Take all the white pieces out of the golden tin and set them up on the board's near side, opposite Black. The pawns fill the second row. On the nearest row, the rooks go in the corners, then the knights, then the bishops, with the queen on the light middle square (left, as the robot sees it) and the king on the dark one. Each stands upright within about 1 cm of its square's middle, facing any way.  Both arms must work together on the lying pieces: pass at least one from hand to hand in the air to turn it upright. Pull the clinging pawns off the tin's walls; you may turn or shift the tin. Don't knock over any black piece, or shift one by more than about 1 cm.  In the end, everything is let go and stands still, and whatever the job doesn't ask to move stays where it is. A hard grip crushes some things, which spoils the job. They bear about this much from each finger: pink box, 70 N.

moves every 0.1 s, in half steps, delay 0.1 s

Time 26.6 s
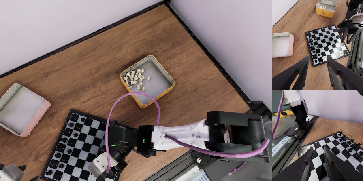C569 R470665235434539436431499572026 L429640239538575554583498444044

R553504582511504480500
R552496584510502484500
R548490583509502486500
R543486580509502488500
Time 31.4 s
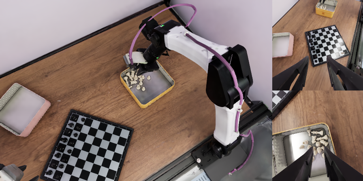C569 R504673334454587482463500593026 L429640239538575554583498444043

R497514497500502500506
R496526493500502500506
R496530491
R498536491
R495534495
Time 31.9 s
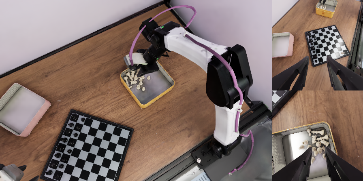C569 R505675334454587482463500593031 L429640239538575554583498444043

R495528497
R496528493
R494528492
R494526492
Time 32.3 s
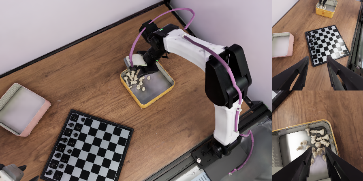C569 R505677334454587482463499593031 L429640239538575554583498444043

R494528492
R496530493
R496528491
R496522491
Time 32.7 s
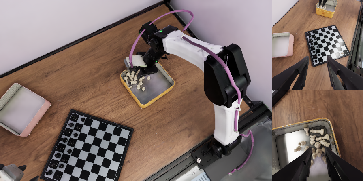C569 R504680335454587483464499593031 L429640239538575554583498444043

R496516491
R496512491
R496512489
R496512489
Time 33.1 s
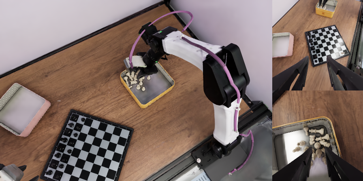C569 R504681335454587483464499593031 L429640239538575554583498444043

R496510489
R497506495
R498502500
hold
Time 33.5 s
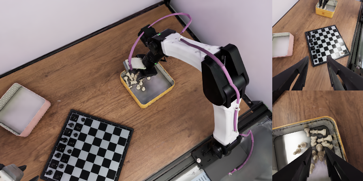C569 R504682333454587482464500593031 L429640239538575554583498444043

hold
hold
hold
R502498500500500500474
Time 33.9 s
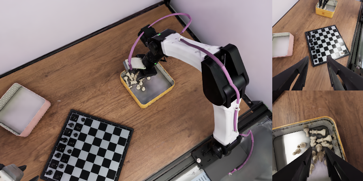C569 R504682333454587482465500594031 L429640239538575554583498444043

R502498500500500500474
R502498500500498500484
hold
hold
